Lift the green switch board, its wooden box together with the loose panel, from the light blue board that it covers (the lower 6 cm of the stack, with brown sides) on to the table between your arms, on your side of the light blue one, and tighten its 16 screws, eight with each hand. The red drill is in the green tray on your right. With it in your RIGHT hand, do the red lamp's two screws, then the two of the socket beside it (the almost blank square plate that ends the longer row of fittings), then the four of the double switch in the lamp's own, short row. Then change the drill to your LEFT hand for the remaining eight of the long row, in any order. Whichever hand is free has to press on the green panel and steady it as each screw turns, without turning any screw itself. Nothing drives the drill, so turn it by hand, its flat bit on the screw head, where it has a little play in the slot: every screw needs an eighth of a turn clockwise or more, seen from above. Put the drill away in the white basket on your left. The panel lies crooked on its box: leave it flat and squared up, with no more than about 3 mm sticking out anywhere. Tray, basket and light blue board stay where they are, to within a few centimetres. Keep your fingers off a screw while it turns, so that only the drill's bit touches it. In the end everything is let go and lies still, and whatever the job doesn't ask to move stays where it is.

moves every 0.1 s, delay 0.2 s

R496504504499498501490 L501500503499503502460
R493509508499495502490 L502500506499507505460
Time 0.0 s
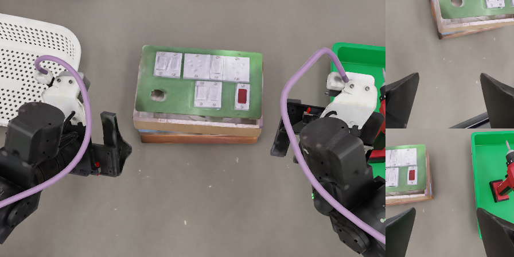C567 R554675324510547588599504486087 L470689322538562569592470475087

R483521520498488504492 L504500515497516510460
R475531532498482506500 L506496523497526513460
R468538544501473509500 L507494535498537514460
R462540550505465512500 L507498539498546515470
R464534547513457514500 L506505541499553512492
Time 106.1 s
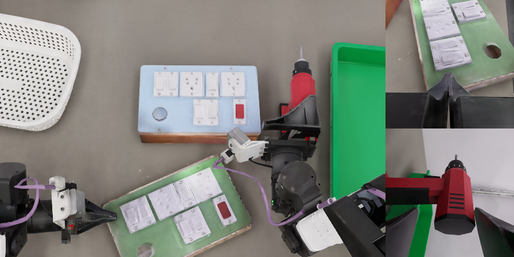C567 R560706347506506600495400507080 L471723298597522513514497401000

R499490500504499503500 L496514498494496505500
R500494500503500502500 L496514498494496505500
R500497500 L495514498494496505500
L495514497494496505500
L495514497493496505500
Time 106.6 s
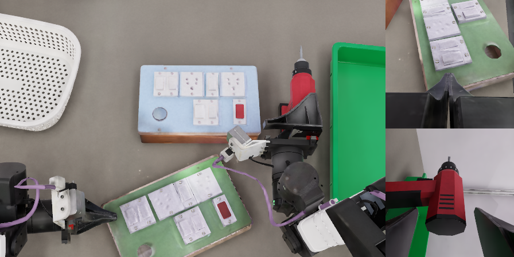C567 R560703347504502600499400502080 L471723298597522513514497401000

L496514497494497505500
R500502500 L496514498494496505500
R500502500 L495514498494496505500
R500502500 L496514498494496505500
R500502500 L495514498494496505500
L495514498494496505500
R501502500 L495514498494496505500
L496514498494497505500
L496514498494497505500
L496514498494496505500
L496514498494496505500
L496514498494496505500
L495514498494496505500
L495515497493496505500
L495514497493496505500
R500502500499499499460 L496514497494497505500
R500502500499500499460 L496514498494497505500
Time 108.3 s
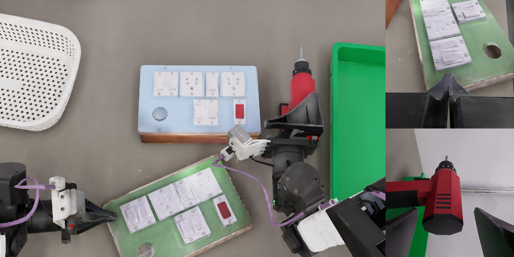C567 R560702347505502600500400502080 L471723298597522513514497401000

R500502500499500499460 L496514497494496505500
R500500500500500500460 L495514498494496505500
R499500500500499500460 L496514498494496505500
R500500500500500500460 L495514498494496505500
R500494500502500501490 L496514498494497505500
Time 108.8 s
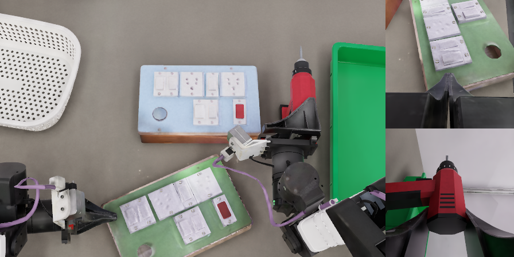C567 R560703347505502600499400503044 L471723298597522513514497401000

R500488499503500502490 L495514498494497505500
R501473498507500504490 L496514498494496505500
R503458496512500506490 L496514498494496505500
R498439496515498510490 L496514498494496505500
R493421498520496514490 L495514497493496505500
R476410504519491518490 L495515497493496505500
R459408510516486520490 L495514497493496505500
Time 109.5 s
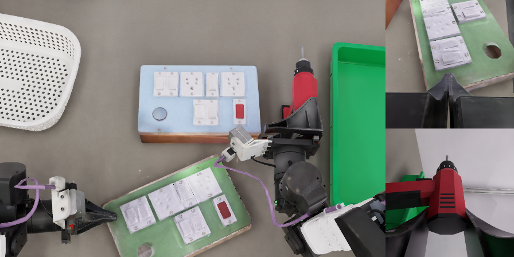C567 R561698346504502600500400502044 L471723298597522513514497401000

R439413513508480519490 L496514498494497505500
R427421511501475518490 L496514498494497505500
R424434502492473516490 L496514498494496505500
R427444495487473514490 L496514498494496505500
R432455484481474512490 L495514498494496505500
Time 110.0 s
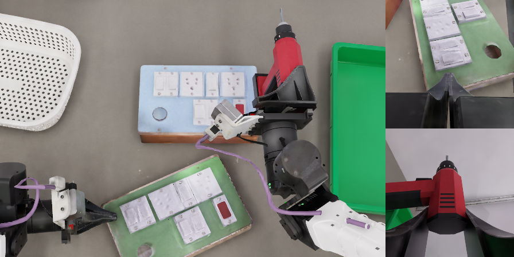C567 R543674350487498599517401500044 L471723298597522513514497401000

R437462475478475510490 L495514498494496505500
R444469464474477508490 L495514497493496505500
R451472455473479507490 L496514497494497505500
R461477446470482505490 L496514498494497505500
R469480439468484504490 L496514497493496505500
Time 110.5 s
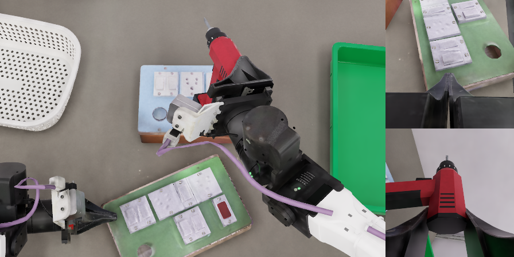C567 R520669343460529587516409538044 L471723298597522513514497401000

R479487432466487500490 L496514498494496505500
R487495427464489497490 L496514497494496505500
R496508422460492491490 L495514498494496505500
R502520419457494485490 L495514498493496505500
R511530419455497477490 L495514498493496505500
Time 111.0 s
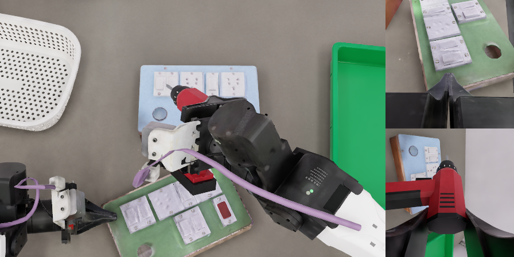C567 R511668321450563560502432573044 L471723298597522513514497401000

R518534419455499472490 L496514498494497505500
R520533430460502470490 L496514497494497505500
R520531441465504470490 L496514498494496505500
R515526459474504476490 L496514498494496505500
R509521472481504481490 L495514498494496505500
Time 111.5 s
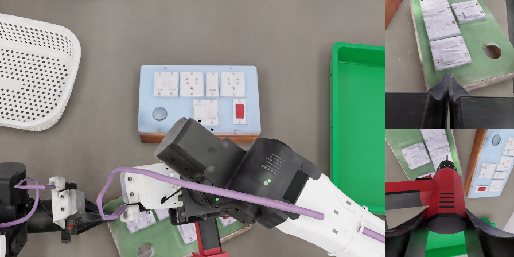C567 R512680299473594522485474595044 L471723298597522513514497401000

R506512482488503488490 L495514498494496505500
R503504487493502493490 L495514497493496505500
R503497488495501497490 L496514497494497505500
R503493489496500499490 L496514498494496505500
R503492489497500499490 L496514497493496505500
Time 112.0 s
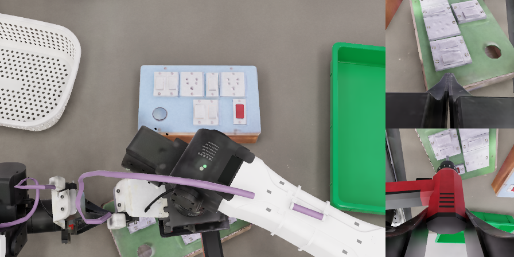C567 R513690293494600505486494599044 L471723298597522513514497401000

R503492489497500499490 L495514498494496505500
R503492489497500499490 L495514498494496505500
R503492489497499499490 L495514498494496505500
R503493490497499499490 L496514498494496505500
R504496492497500499490 L496514497494496505500
R504499495 L495514498494496505500
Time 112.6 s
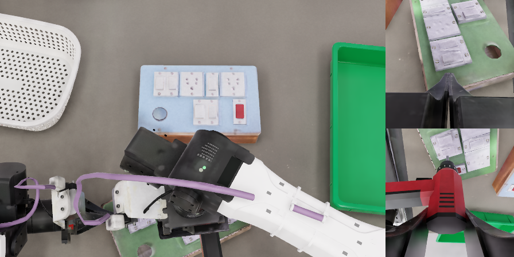C567 R513688292493600504486495599044 L471723298597522513514497401000

R503500498 L495514497493496505500
L495514497493496505500
L496514498494497505500
L496514498494497505500
L496514497493496505500
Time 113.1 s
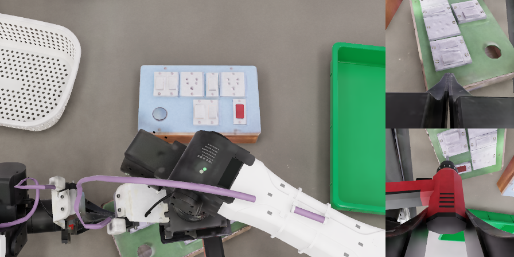C567 R514688290495600502486497599044 L471723298597522513514497401000

R499502500500499500490 L496514498494496505500
R497504499499499499490 L495514498494496505500
R496506499499499498490 L495514498494496505500
R495508498499498497490 L495514497494496505500
R496508498499498497490 L496514497494497505500
R497505499 L496514497493497505500
R498503500 L496514497493496505500
R499502500 L496514498494496505500
R499502500 L495514497493496505500
R499502500 L495514498494496505500
R499502500 L495514498494496505500
L496514497494497505500
L496514497494497505500
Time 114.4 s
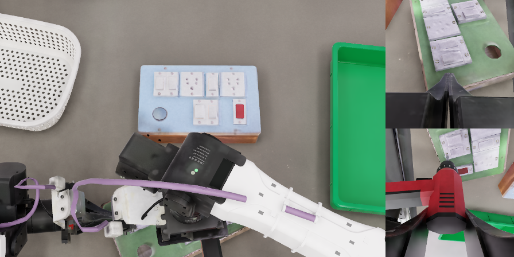C567 R513690290497600501485499599044 L471723298597522513514497401000

L496514497493496505500
L496514497493496505500
L496514498493496505500
L495514498494496505500
L495514498494496505500
R499502501 L495514498494496505500
R499505501499500499490 L496514497494497505500
R498508501498500498490 L496514497494497505500
R498510501498500497490 L496514497493496505500
R498511501498500496490 L496514497493496505500
R498510501498500497490 L496514498494496505500
